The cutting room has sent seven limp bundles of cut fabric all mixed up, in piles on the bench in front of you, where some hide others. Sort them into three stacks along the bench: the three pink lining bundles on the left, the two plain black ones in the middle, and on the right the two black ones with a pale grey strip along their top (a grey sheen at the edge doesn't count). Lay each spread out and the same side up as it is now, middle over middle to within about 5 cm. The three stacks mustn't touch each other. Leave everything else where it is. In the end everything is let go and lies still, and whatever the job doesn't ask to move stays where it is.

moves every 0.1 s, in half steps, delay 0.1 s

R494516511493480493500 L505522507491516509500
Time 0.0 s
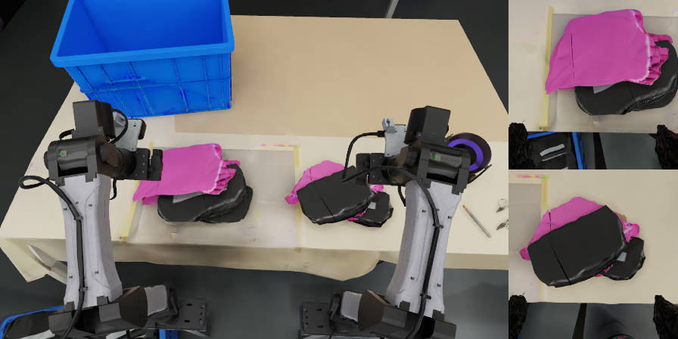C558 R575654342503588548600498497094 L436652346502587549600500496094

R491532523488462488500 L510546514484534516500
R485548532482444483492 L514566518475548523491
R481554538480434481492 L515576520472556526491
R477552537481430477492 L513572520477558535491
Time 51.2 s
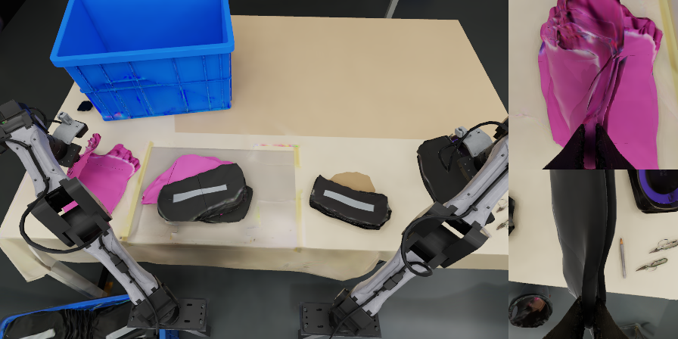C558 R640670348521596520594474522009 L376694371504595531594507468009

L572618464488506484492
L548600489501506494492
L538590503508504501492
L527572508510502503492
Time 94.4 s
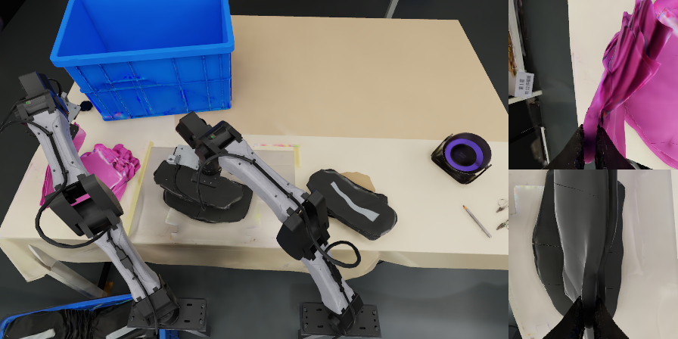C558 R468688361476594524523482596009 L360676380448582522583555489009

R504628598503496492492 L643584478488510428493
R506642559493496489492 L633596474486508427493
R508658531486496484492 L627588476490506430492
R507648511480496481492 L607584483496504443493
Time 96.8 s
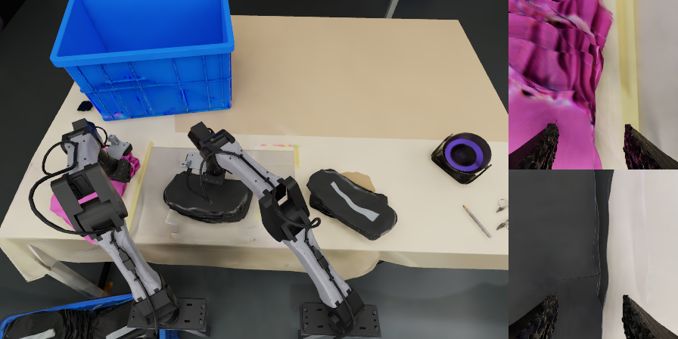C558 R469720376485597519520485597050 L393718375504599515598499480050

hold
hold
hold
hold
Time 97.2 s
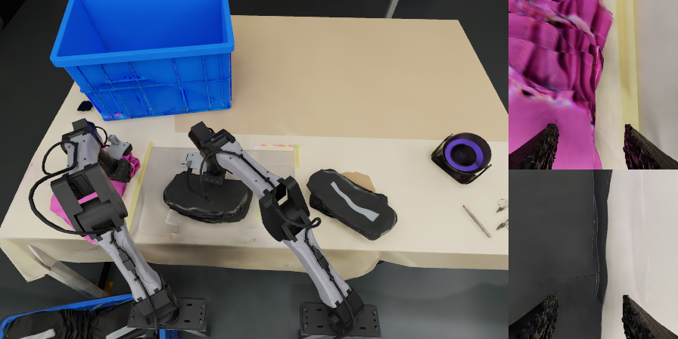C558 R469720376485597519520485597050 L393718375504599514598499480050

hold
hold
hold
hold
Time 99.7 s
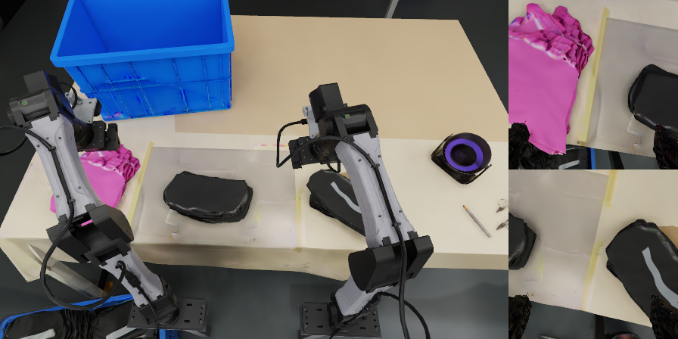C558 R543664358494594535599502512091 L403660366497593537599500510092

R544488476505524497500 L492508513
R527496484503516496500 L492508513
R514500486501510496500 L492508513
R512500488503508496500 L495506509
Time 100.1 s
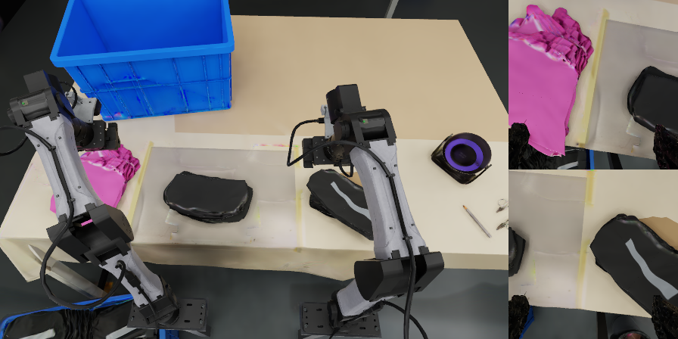C558 R547662356496593536600502505092 L403661367497593538599499511092

R512500488503508496500 L497502506
R512500488503508496500
R509496491505506497500 L500496500
R507492497504504499500
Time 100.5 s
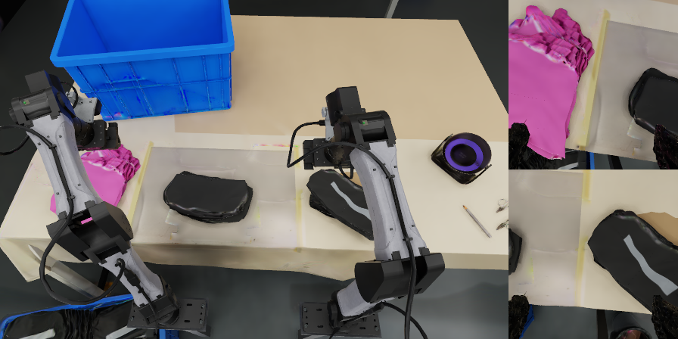C558 R548663355498593536600501503092 L402662368497593538599499511092

R504494501
R501498504
R499500504
R499500504
R499500504
R499500504
R499500504
R499500504
R499500504
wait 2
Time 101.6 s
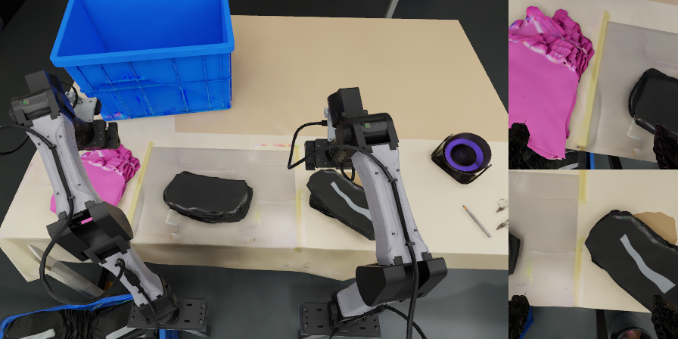C558 R549662355499593537600500502092 L402662368497592538599499511092

hold
hold
L493530495488504500494
L485560492478510501494
L474604486464512509486
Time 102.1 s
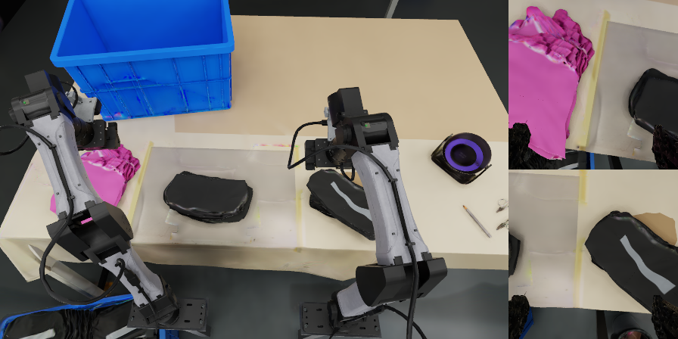C558 R549662355499593537600500502092 L402662368497593537600499510087

L462642481453514520489
L455668477456516528483
L446668482467518534488
L445660488481522532482
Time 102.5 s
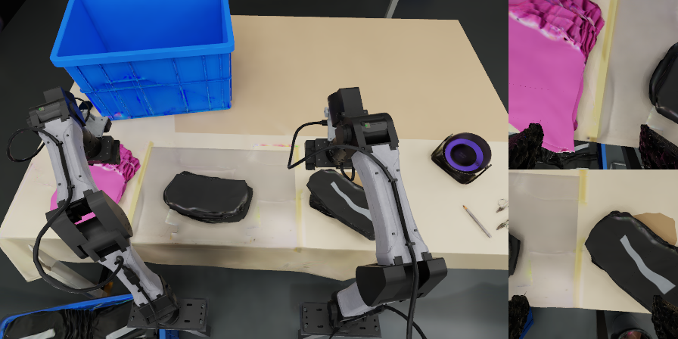C558 R549662355499593537600500502092 L398686363494599516600506504066

L442642496494524531487
L447616505497520524491
L455598506494516515500
L463580507491510509500
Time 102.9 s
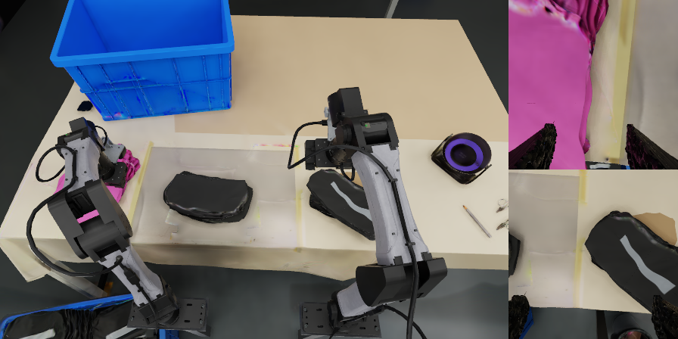C558 R549662355499593537600500502092 L395705362488599512599513495052

L478588495482506501500
L490586482476506497500
L493578477477504495500
L495570475478504495500
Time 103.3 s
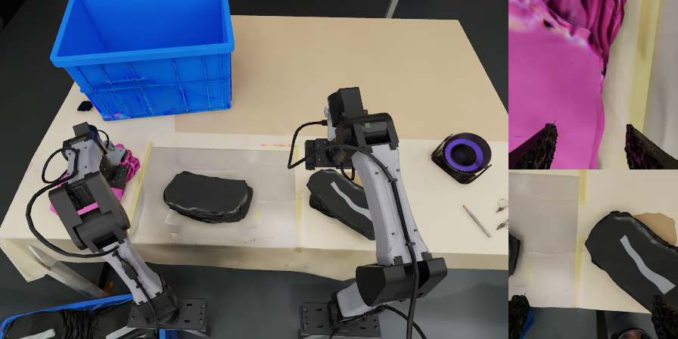C558 R549662355499593537600500502092 L392716365489599509599512492052

L495564477480504495500
L493548479484502498500
L493534479486502500500
L493528479488502500500
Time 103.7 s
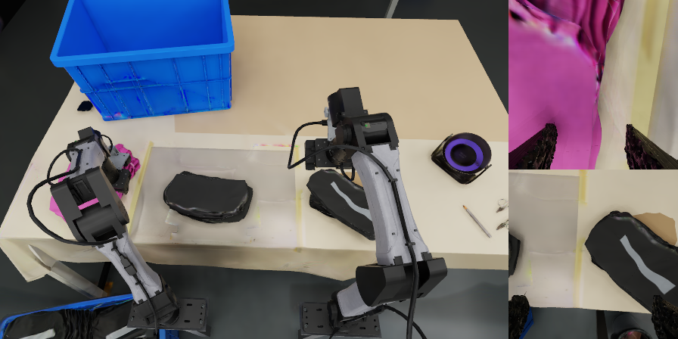C558 R549662355499593537600500502092 L392721365490599506599510491052

L493528479488502500500
L495528479488502500500
L495528479488502500500
L495526479488502500500
L495526479488502500500
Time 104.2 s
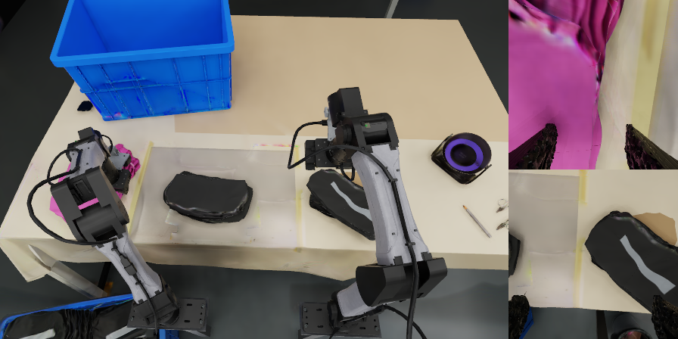C558 R549662355499593537600500502092 L392721365490599505599510490051

L495524481488500500500
L495524481490500501500
L494522483490500501500
L495522481490500501500
L495524481490500501500
L495522481490498501500
L495522481490498501500
L495522481490498501500
L495522481490498501500
L495522481490498501500
L495518481490498501500
L494512483490498501500
L494512483490498501460
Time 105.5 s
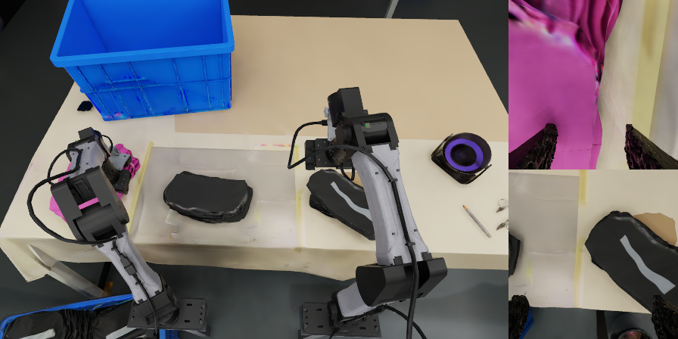C558 R549662355499593537600500502092 L392721365490599505599510489051

L494512483490498501460
L507514481491500495468
L513514482491500495488
L511514481491500495492
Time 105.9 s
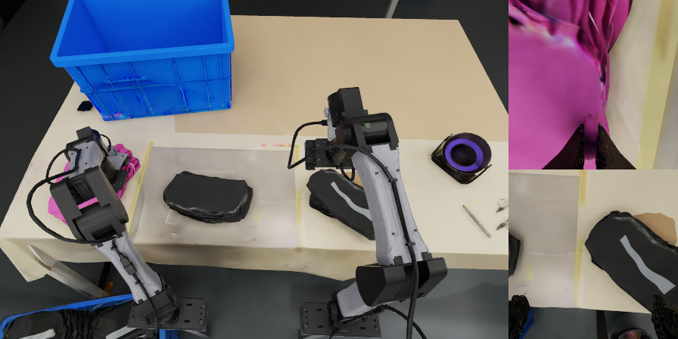C558 R549662355499593537600500502092 L390721365488599505599512490009

L511514481491500495492
L511512481491500495492
L507488481491498495492
L503464482491498495493
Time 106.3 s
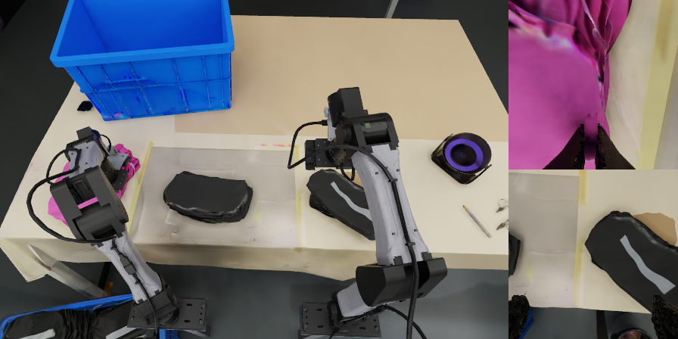C558 R549662355499593537600500502092 L390721365488599504599512489009

L501450482493498495493
L498440484494498497493
L499448490
L498456500
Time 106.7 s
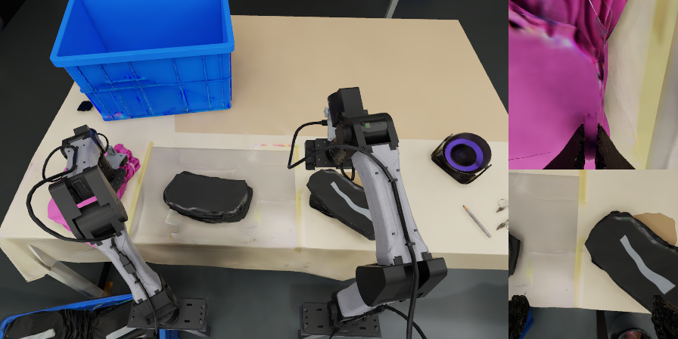C558 R549662355499593537600500502092 L390718362491600499599509490009

L498464502
L497466504506500503493
L495468507508500503493
L495468509508500503493
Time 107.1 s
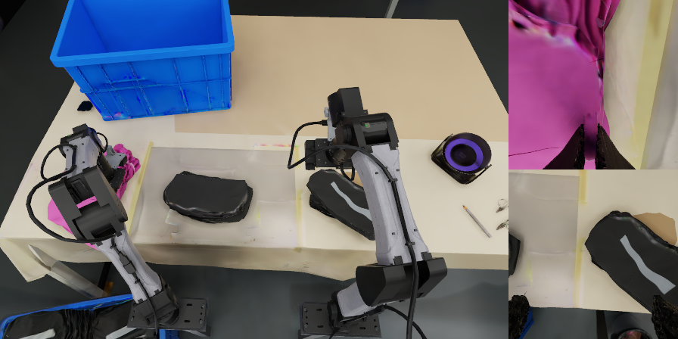C558 R549662355499593537600500502092 L390717362492600497599508490009

L495468509508500503493
L495472509508500503493
L495478509508502503493
L497482508508502503492
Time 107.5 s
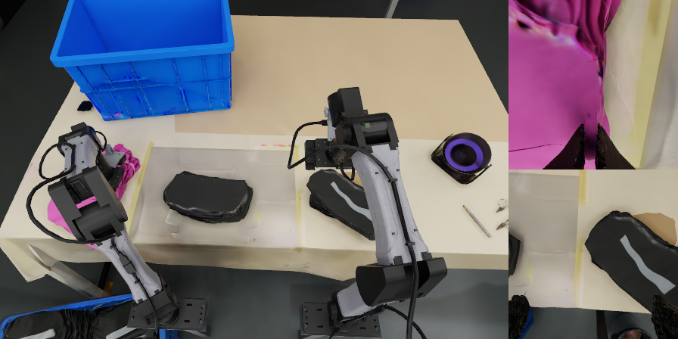C558 R549662355499593537600500502092 L390716362492600497599508490009

L497482508508502503493
L499484508508502503492
L499488508506502503493
L499496506
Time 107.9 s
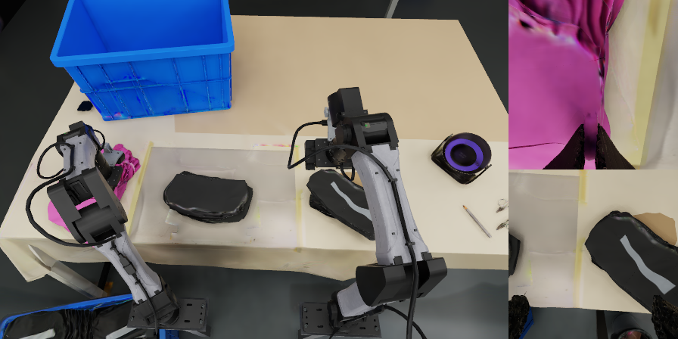C558 R549662355499593537600500502092 L389713362491600499599509490009

L501504506
L501504506
L501504506
L501504504
L501504504
L502504502
L500504500
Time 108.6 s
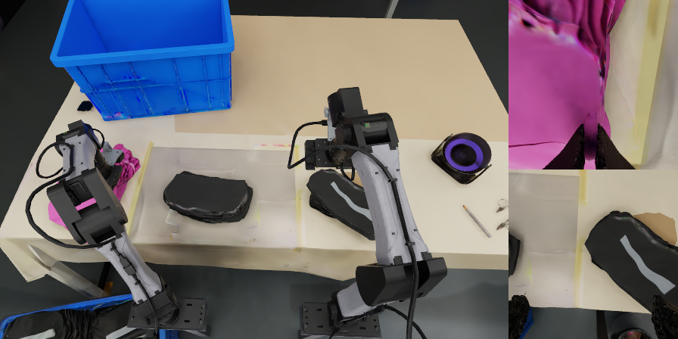C558 R549662355499593537600500502092 L389713362490600500599510489009

L500504500
L500504498
L502504498
L502504498
L509502525497504490493
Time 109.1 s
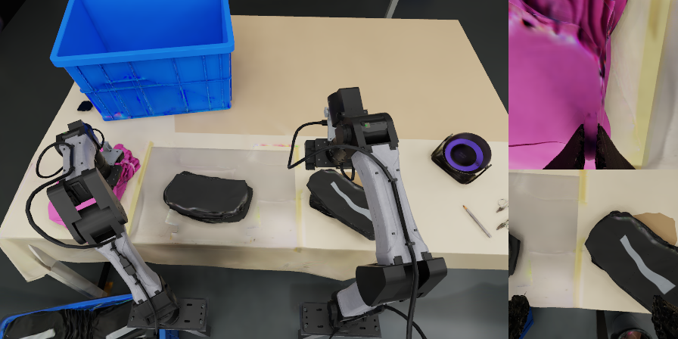C558 R549662355499593537600500502092 L389713362490599500599510489009

L514498555495510479493
L518510575495514479493
L534534572491516477493
L550560531485514478493
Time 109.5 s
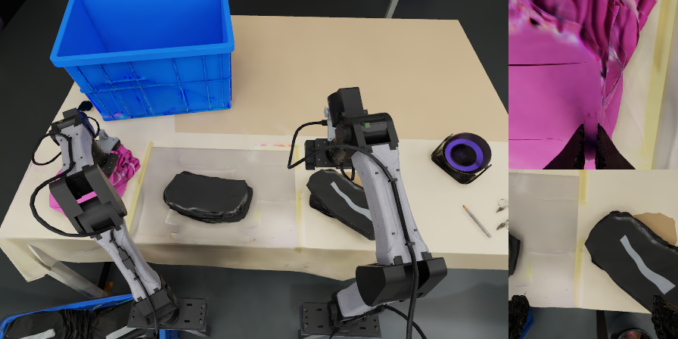C558 R549662355499593537600500502092 L386711375492600505599509486009

L547568513484508482493
L533552497488504486492
L523540493490502488492
L521538491490500488540
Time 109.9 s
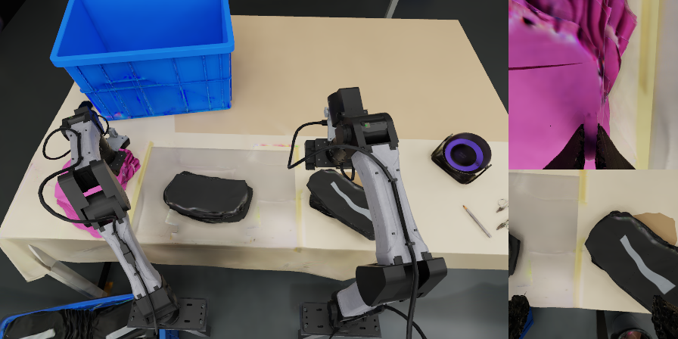C558 R549662355499593537600500502092 L389714377495600503598505482009

L521536491490500488540
L521536491490500488530
L520538491490500488500
L518534490491500491500
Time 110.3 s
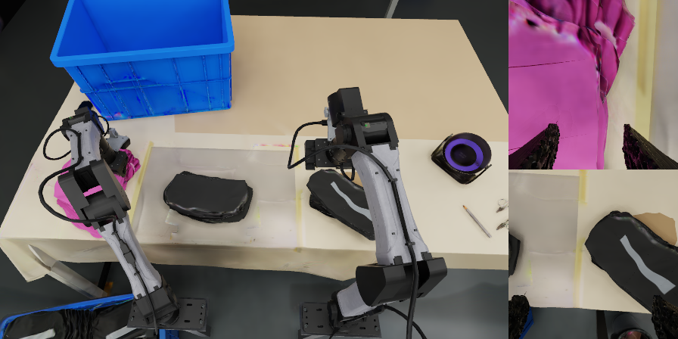C558 R549662355499593537600500502092 L390716377497600502598503482050

L516522490493500493500
L511508493495500495500
L505500497
L501498496
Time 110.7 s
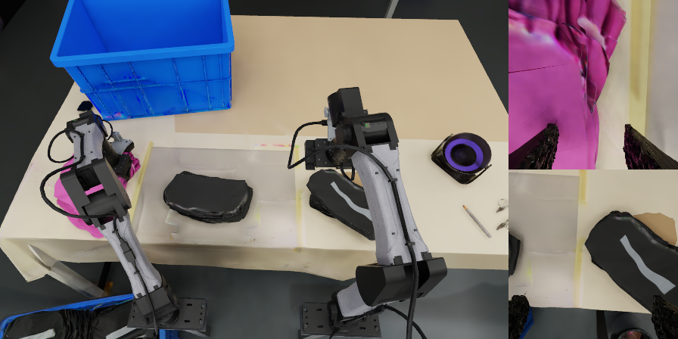C558 R549662355499593537600500502092 L392720377500600499598500481050

L498496498
L498494498
L498496500
L498496502
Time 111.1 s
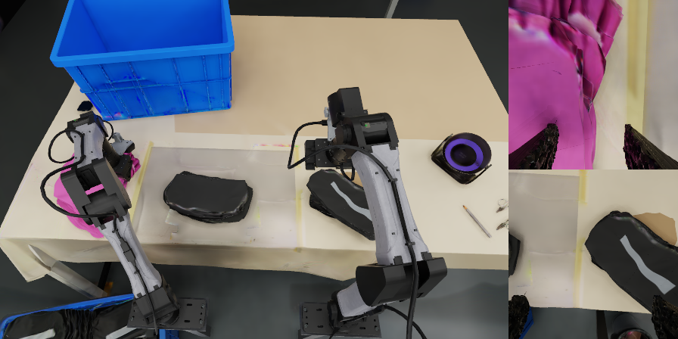C558 R549662355499593537600500502092 L393720376501600498598499481050

L496496501
L495496503
L497498504
L498498502
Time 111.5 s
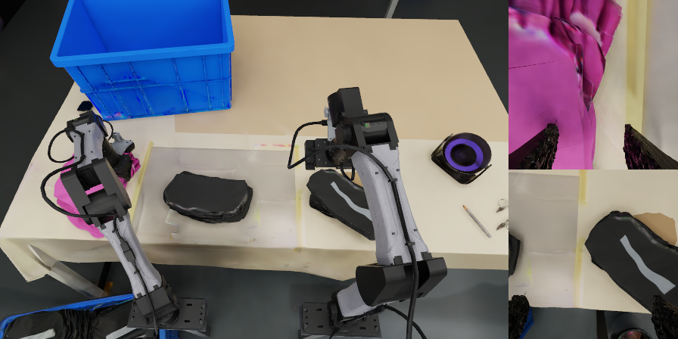C558 R549662355499593537600500502092 L393719376501600498598499481050

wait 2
L498470502507496505500
L498442502513490508500
L498402502521484511505
L498364502528480514505
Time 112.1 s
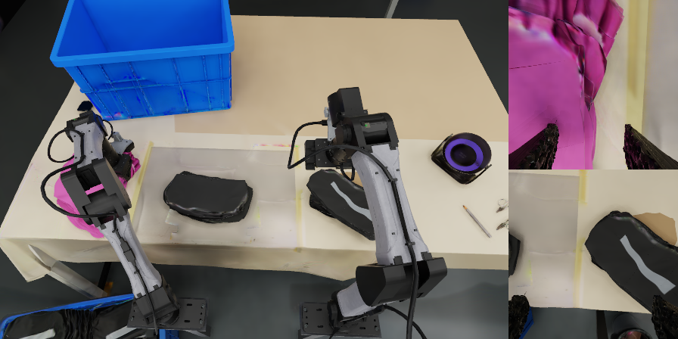C558 R549662355499593537600500502092 L392718376500600500599500484052

L503326490533478511512
L509310479534474505510
L519310462535472497519
L527314449536472491514
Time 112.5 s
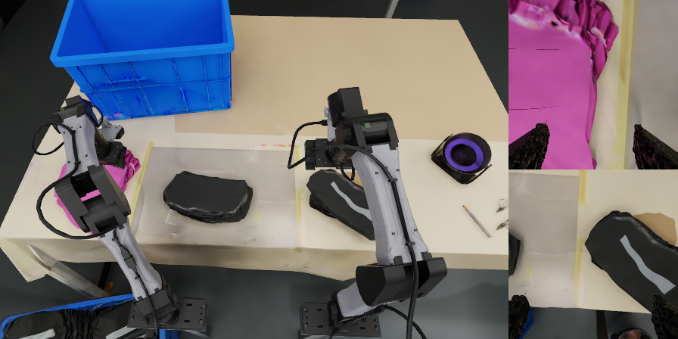C558 R549662355499593537600500502092 L394694376496599515600505494070

L529330439536472489518
L525340441540474491512
L523370453535478495511
L521396465531482498505
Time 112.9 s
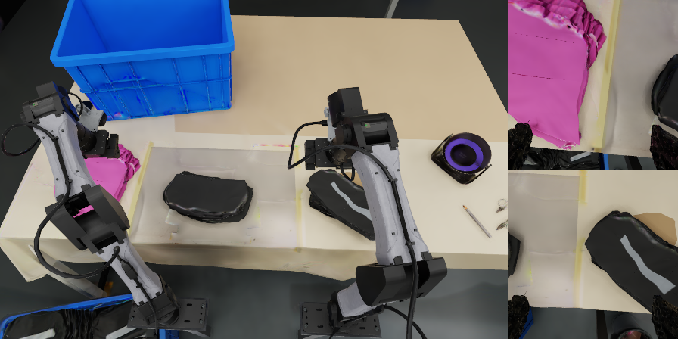C558 R549662355499593537600500502092 L397672368497595530600501506089

L513436480520488499500
L506464489512492500500
L501478492508494499500
L499478494510496501500
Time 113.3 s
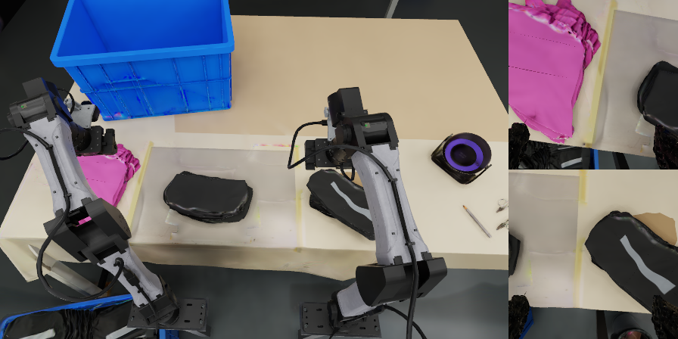C558 R549662355499593537600500502092 L399667366497594534600499510091

L499478494510496501500
L497478495510496503500
L497478495510498503500
L498478500510498503500
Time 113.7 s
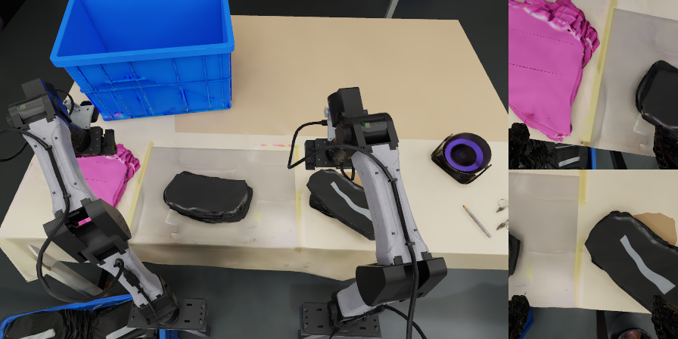C558 R549662355499593537600500502092 L399666365498594535599498511091

L497486504508500503500
L497496508
L497502508
L497504506
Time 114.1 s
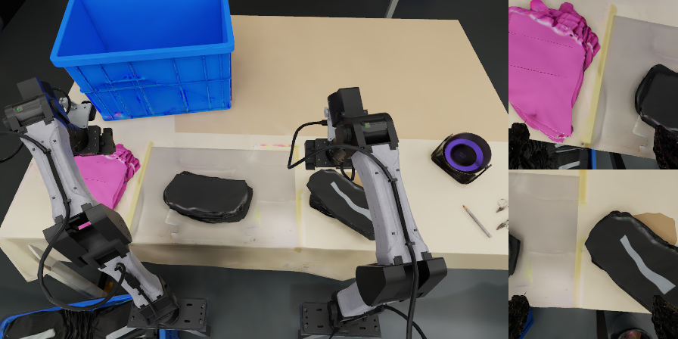C558 R549662355499593537600500502092 L399664365496593538599499512091

L497502504
hold
hold
hold
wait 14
